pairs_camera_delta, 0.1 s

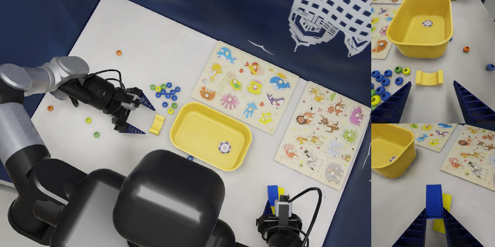R 260 234 1308, -2 -55 83, 100 -3 1, 30. L -118 -9 1387, 76 43 48, -36 90 -23, 79. Camera 1397, 0 -25 -97

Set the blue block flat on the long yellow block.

R: position x=+9 y=+7 z=+7 rotation rx=+0.0 ry=+0.3 rz=+1.3 grip=-11 | L: position x=-4 y=-5 z=+6 rotation rx=+0.3 ry=+0.0 rz=-0.4 grip=+1
